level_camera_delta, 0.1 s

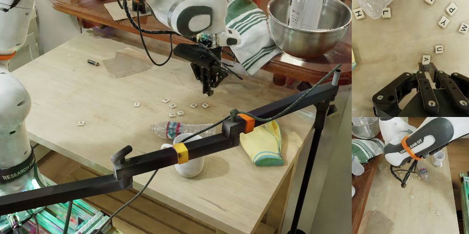R 101 742 1129, 1 100 -2, -73 2 68, 17. Camera 811, 0 60 80, 100 0 0

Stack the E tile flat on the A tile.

R499513514502499502483
